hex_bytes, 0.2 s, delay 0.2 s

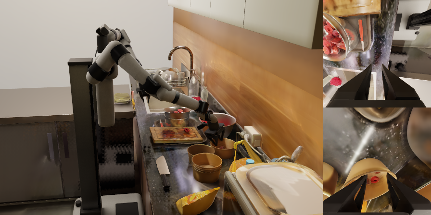R 311 790 1618, 31 95 9, 65 -29 70, 48. L -99 687 1984, 13 99 3, -98 13 -15, 24. Camera 846, 0 34 94, 100 0 0

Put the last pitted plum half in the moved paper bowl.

9547FE6B285F872783756800800800800800800BB1
